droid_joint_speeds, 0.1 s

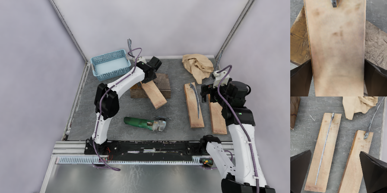R joints -6 43 50 -35 -8 -17, 262 -313 248, 88 7 -47, 17 -97 19, 86. L joints -39 124 113 -56 -34 -61, 424 44 136, 60 23 -77, 45 -89 8, 81. Camera -113 13 855, 49 3 -87, 1 -100 -3

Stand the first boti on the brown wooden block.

[0.00, 0.00, 0.00, 0.00, 0.00, 0.00, 0.00, 0.00, -0.01, -0.02, 0.04, 0.03, 0.04, 0.54]
